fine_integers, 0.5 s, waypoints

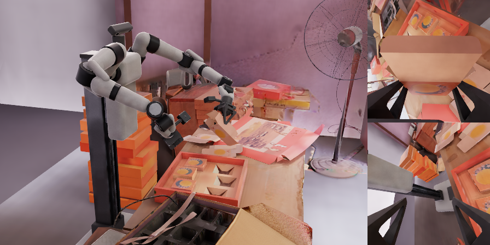R 310 -217 205, -39 80 -46, 71 -7 -70, 89. L 488 14 190, -2 -70 -72, -67 54 -51, 80. Camera 906 -1661 824, -32 88 -34, 94 34 0
31034,-21724,20467,-17503,-10802,-1275,8944,48840,1382,18968,9469,-24963,10016,7958

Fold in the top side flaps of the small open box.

31411,-21772,21703,-16460,-9041,-1716,8944,47795,1490,20706,10694,-20591,12158,7668
